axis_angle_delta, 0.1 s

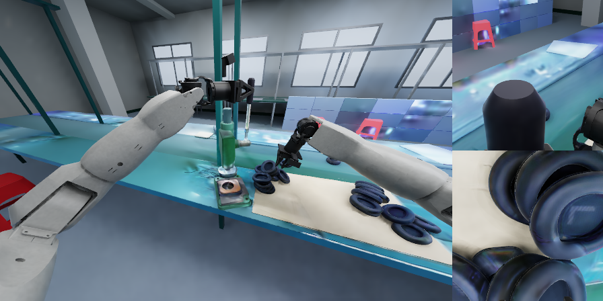R 653 -198 146, 11 27 -96, 21 93 29, 29. L 663 -23 475, 43 -90 0, -90 -43 -1, 25. Base. Camera 147 59 506, 88 1 -48, 0 -100 0

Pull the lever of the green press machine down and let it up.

right position: 0.0 0.2 1.2; rotation: 0.06 -0.55 0.83 2.2; gripper: 3.0
left gripper: 2.1
base: 0.0 0.0 0.0
